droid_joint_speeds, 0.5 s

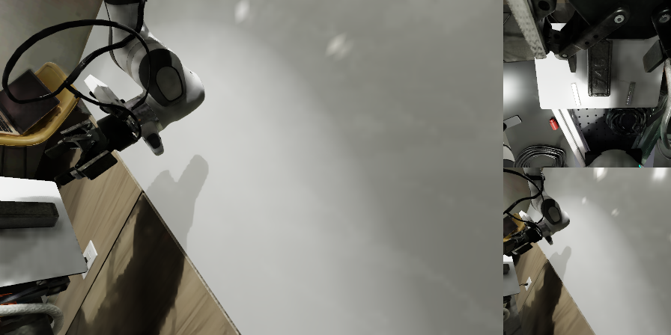R joints 20 8 -16 -132 5 102 4, 341 42 185, -62 1 -79, -4 -100 2, 88. Camera 149 -445 511, 84 49 -24, 53 -66 53

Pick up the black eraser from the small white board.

[0.00, 0.00, 0.00, 0.00, 0.00, -0.01, 0.00, 0.00]
